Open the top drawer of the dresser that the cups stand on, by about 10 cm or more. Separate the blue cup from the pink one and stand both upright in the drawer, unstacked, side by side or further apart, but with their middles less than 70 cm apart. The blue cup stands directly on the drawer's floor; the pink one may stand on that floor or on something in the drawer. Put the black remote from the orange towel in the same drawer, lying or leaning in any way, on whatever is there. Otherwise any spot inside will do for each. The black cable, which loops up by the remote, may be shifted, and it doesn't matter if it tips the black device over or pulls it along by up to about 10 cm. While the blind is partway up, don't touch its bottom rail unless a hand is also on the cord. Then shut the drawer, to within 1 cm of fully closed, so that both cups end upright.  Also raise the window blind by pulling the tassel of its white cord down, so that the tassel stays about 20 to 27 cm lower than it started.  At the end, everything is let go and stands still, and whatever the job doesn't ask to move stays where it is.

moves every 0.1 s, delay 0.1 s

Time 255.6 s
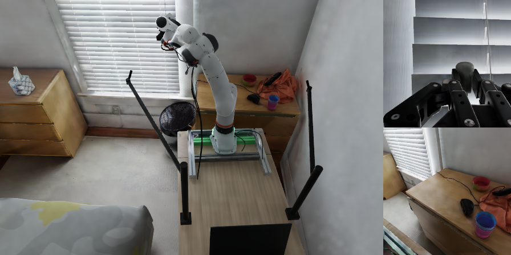C545 R454716739500550586400499500021e515679584

R511578485492505497490
R511576485491505497490
R511571485491505497490
R512566484491505497490
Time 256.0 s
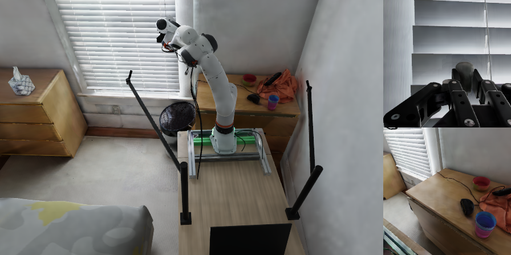C545 R453720739500550586400499501021e513679585

R512579485492505497490
R512579485492505497490
R512578485492505497490
R511572484492505497490
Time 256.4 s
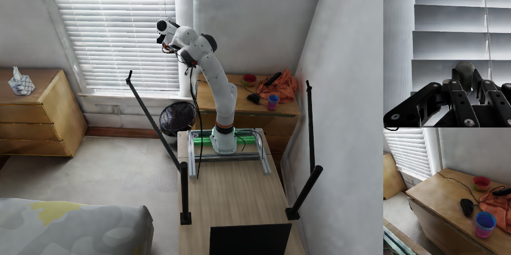C545 R453723739500550586400499501021e513680585

R512582484492505497490
R512579483492505497490
R513576483492505497490
R512571483491505497490
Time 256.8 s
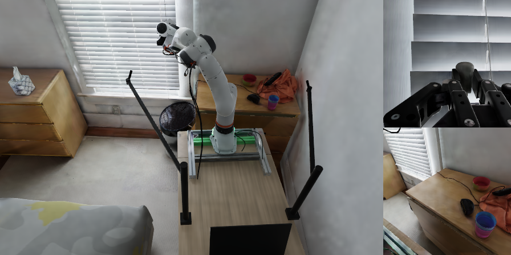C545 R453727739500550586400498501021e511681585

R513576483491505497490
R513574483491505497490
R513574483491505497490
R513571483492505497490
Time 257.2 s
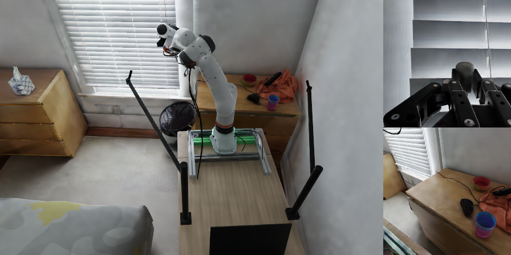C545 R453728739500551586400498501021e511682585

R513568483492505497490
R513581483492504497490
R513580483492504497490
R513579483492505497490
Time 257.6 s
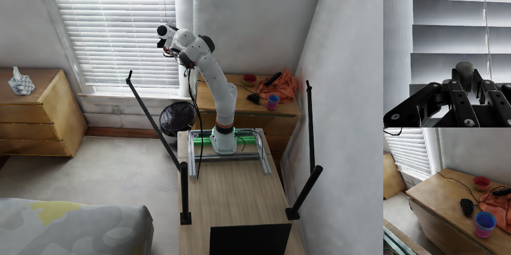C545 R453731740500551586400498501021e510682585

R513573483492505497490
R513567482492505497490
R513579482492505497490
R514578482492505497490
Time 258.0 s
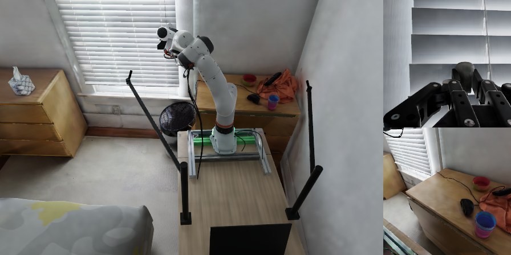C545 R453734740500551586400498500021e508684586

R514577482492505497490
R514573482492505497490
R514568481492505497490
R514568481492505497490
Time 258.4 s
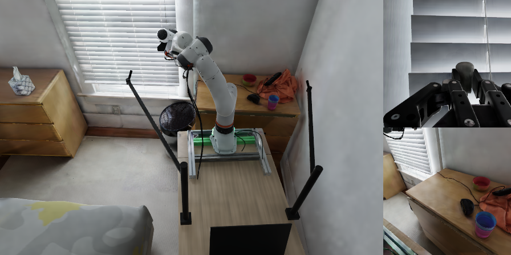C545 R453737740500551586400498501021e507685586

R514567481492505497490
R514567481492505497490
R514578481492505497490
R514578481492505497490
R514577481492505497490
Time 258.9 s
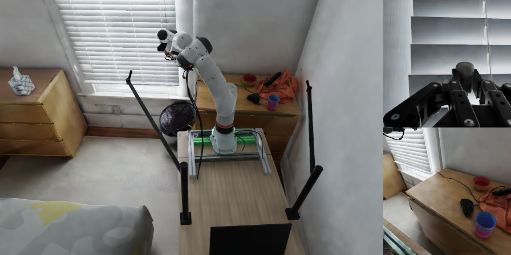C545 R453739740500550586400498501021e507685586

R514572481492505497490
R514568481492505497490
R515577481492505497490
R515576481492504497490
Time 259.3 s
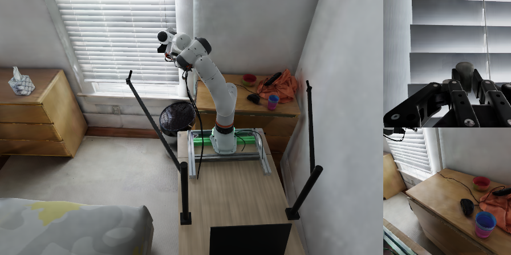C545 R453741740500550586400498501021e506686587

R515576481492504497490
R514572480492504497490
R514568480492505497490
R514573480492505497490
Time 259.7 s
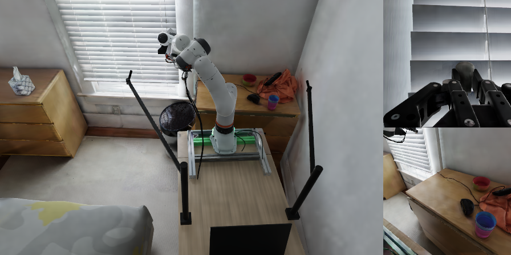C545 R453743740500550586400498501021e505687587

R514572480492505497490
R514571480492505497490
R514569480492504497490
R515566480492504497490
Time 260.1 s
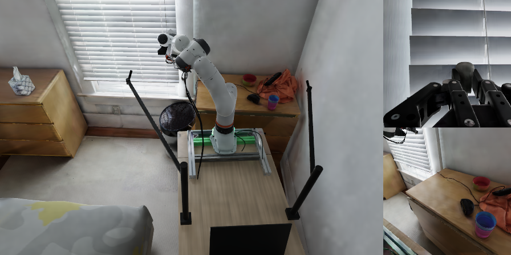C545 R453745740500550586400498501021e504688587

R515573480492504497490
R515573480492504497490
R514573480492505497490
R514571479492505497490
